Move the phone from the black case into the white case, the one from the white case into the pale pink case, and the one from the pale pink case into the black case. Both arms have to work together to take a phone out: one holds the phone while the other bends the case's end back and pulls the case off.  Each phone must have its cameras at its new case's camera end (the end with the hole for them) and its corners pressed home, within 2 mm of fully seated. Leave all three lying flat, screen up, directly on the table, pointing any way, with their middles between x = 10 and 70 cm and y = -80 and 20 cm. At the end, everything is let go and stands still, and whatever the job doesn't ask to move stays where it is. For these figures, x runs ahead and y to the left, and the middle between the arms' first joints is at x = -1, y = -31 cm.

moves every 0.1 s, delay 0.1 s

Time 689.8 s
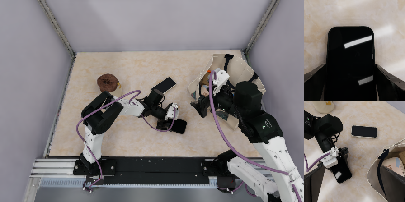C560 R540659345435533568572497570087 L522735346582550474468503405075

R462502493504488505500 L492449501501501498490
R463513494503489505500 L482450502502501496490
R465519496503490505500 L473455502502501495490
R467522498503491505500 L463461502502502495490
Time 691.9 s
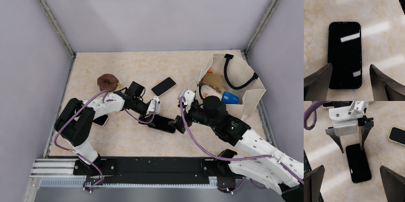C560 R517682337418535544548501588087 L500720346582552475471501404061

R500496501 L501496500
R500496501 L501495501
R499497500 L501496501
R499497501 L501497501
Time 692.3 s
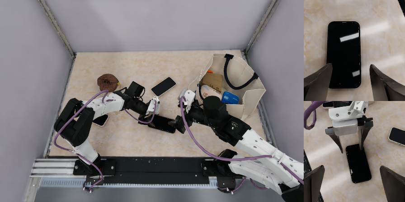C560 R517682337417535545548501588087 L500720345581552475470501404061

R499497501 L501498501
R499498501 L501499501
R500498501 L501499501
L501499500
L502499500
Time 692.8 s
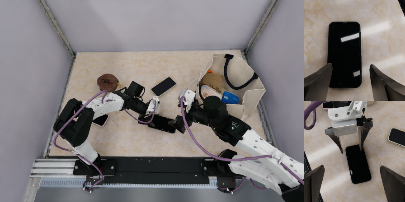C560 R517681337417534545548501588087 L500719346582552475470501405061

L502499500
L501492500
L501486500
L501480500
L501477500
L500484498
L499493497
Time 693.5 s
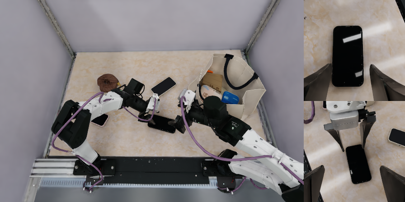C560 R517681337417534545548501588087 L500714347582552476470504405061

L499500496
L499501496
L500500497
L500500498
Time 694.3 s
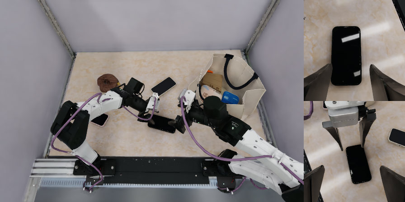C560 R517681337417534544547501588087 L500713346582552476470502405061

hold
R505490498500502500500 L509505500499499499526
R510481495500505500500 L517510501498499499526
R515487494500507500500 L524517503497499498519
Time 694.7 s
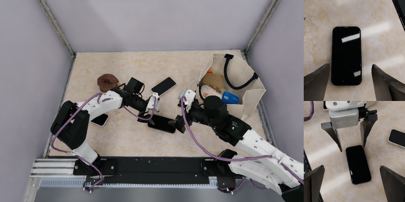C560 R517679337417533545548500588087 L501713346582552476471502404076

R518501493498508499500 L525523502496499499500
R518518493496508496500 L523524504496498499500
R515527494494507495500 L519519504498498498500
R511532496493506493500 L514513504
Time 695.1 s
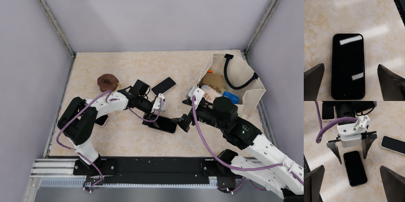C560 R521671336418526551552498586087 L507717346583550474470499404086

R508532497492505493500 L510514503
R506529498493504494500 L506516501
R505527499493503494500 L504519499
R504526499494503494500 L503521498498499501500
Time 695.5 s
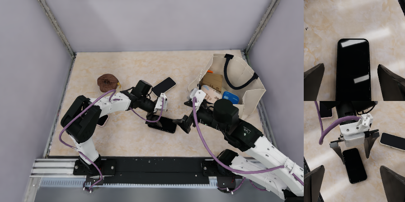C560 R522673335419527552554498584087 L510719348584548475471501404086

R504525499494503495500 L502522497497499502500
R504522499494502495500 L501523496497499502500
R503515498496501497500 L501520496497499502500
R501506499 L500517495498499502500
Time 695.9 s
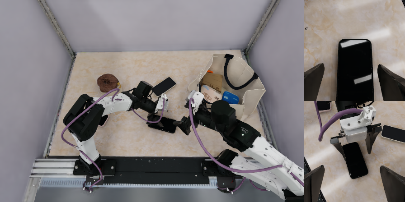C560 R523678335421532552555500583087 L511721348584548475472501404086

L499515495
L499514495
L498514495498499502500
L498514496498499502500
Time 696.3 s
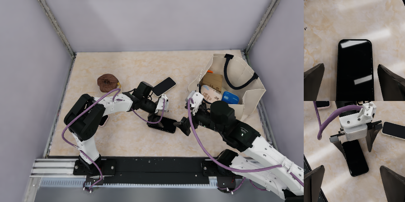C560 R523679335422534552556501583087 L512722348585547475472501404086

L498513496498499502500
L499509498
L499504500
hold
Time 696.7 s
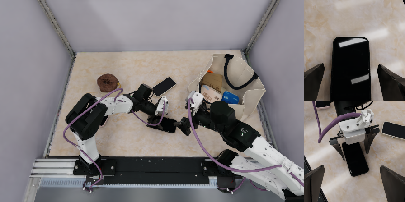C560 R523679335422534552556501583087 L511725347584548474472498404086

L499500502
hold
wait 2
L498508500503500501500
L497514499506500501500
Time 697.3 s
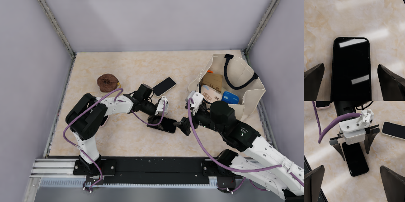C560 R523679335422534552556501583087 L511725347584548475472499404086

L497514498506500500500
L499513500506500499500
L502510504506501498500
L504507505505501498500
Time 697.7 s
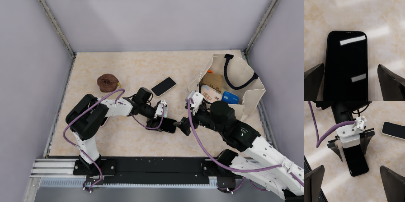C560 R523679335422534552556501583087 L509729345584550476473500404086

L503509504504501499500
L502509503504501499500
L502509503503501499500
L502509503503501499500
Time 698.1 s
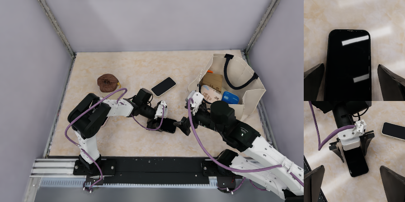C560 R523679335422533553556501583087 L510732346584549477473501404086

L502509503503501499500
L501509502503501499500
L501506502503501499500
L501504502503501499500
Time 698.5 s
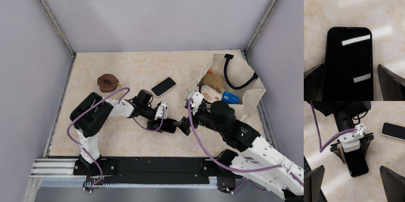C560 R523679335422533553556501583087 L510735346584549477473501404086

L501501503503501499500
L501501503503501500500
L500502502
L500501502
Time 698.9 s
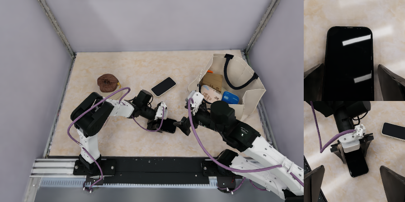C560 R523679335422533553556501583087 L510735346584549478473502404086

hold
hold
hold
hold
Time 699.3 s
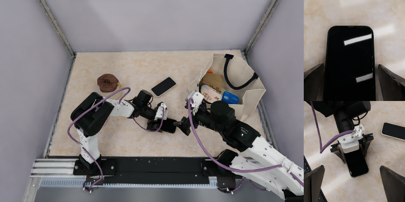C560 R523679335422533553556501583087 L510735347584550478473504404086

hold
L501500500500500500474
L501500500500500500474
L501500500500500500481
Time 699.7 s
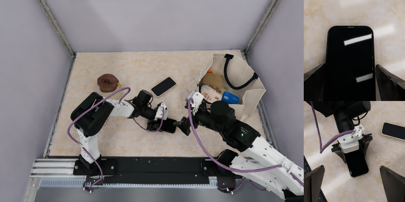C560 R523679335422533553556501583087 L510735347584550478473504404077

L500500500500500500486
L500500500500500500486
L500500500500500500486
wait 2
L501488500
L501476500
L495462499
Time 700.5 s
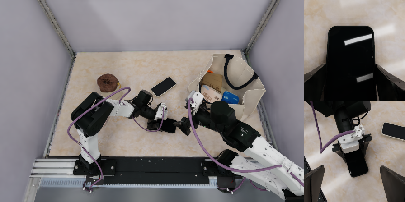C560 R523679335422533553556501583087 L510735347584550478473504404075

L490450498499501499490
L491450499501501497490
R493505500500498500500 L483453499501502496490
R486509500501495501500 L472462496499502496490
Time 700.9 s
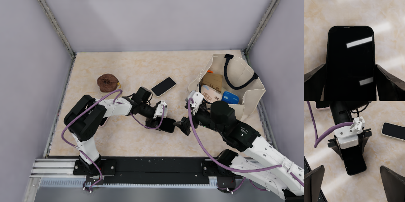C560 R523679335422533552556501583087 L507727345582553477472501404075

R480513500501493502500 L461467491497503496490
R484509501501494502500 L472470491498504495490
R478508501502492504500 L473470486497506494490
R475506501504490505500 L475471483497506493490
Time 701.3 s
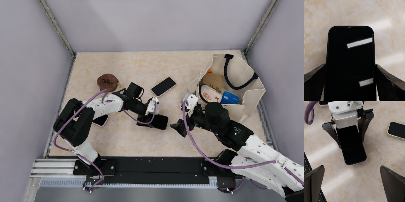C560 R519684335419534548552501585087 L497722346580555478474500404075

R471508501504489505500 L474470483496506493490
R473508500504489504500 L477468488497505492490
R478501500504491505500 L484470488498505491490
R481498501505492505500 L493469490498504491490
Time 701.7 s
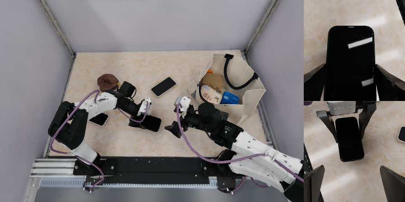C560 R512690335415533541544502590087 L488720343578556474471497404075

R484498501504493505500 L498467491499503491490
R485500500504494504500 L501465493499502491490
R487501499503494503500 L502465496499502490490
R488501499503495503500 L502467496499501490490
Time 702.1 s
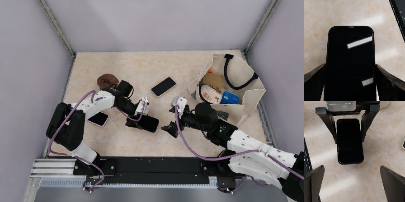C560 R508691335412529537540502592087 L486717342578556472468496405075

R489501500502495502500 L502468496499501491490
R489503500502495502500 L502469495499501491490
R491502499502496501500 L503470496499501491490
R493501499502497501500 L504473497499500491490
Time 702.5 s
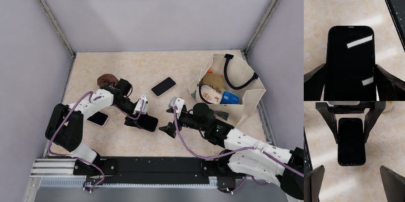C560 R506692335410527535537502593087 L485714342577556471467496406075

R496499499502497501500 L504475497499500491490
R497499500 L505477497499500491490
R498500500 L505477497499500491490
R499502501 L505476498499500490490
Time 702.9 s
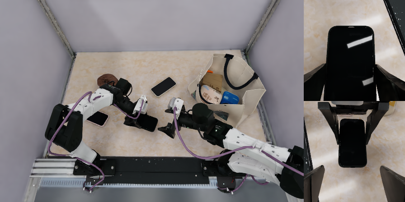C560 R505691335409525533535501594087 L484713341577556471467496406075

L505478498499500491490
L505484498499500493490
L504492497498500495490
L502498497
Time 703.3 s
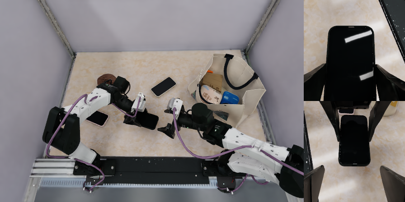C560 R504692334409525532533501594087 L485708342581551471467499405075

L501501498
L500502499
L499503500
L499504500
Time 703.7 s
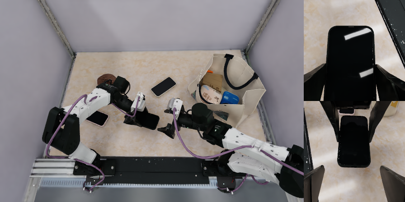C560 R504692334409525532533500594087 L486706341582549471467499406075

L499504500
L499504499
L499503499
L499504499
L499503499
L499503500
hold
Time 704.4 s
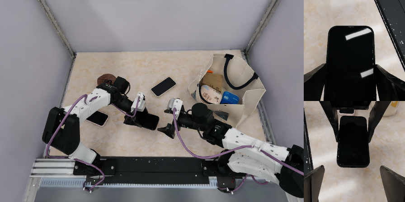C560 R504692334409525532533501594087 L486707341582549470467497406075

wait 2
R492503503
R485506507498500500500
R476509511497500501500
R473505512498501503500
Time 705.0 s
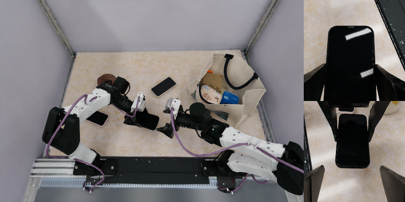C560 R502695336409528531533502594087 L486707341582549470467497405075

R475493510500501505500
R476485510502501507500
R478480511503501508500
R478480512502502508500
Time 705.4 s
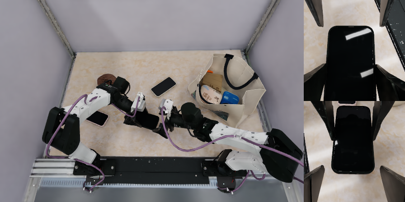C560 R497702337410532529532505595087 L486707341582549470467497405075

R480482510502501507500
R482481508502501506500
R485483507502501506500
R487485506502501506500
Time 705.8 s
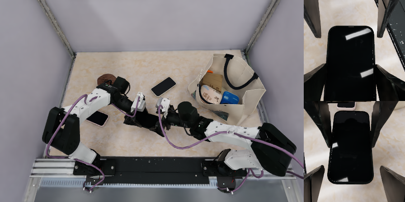C560 R494703339409530529532506595087 L486707341582549470467497405075

R488488505502501505500
R489490504501501505500
R491490503501501504500
R492489502501501504500
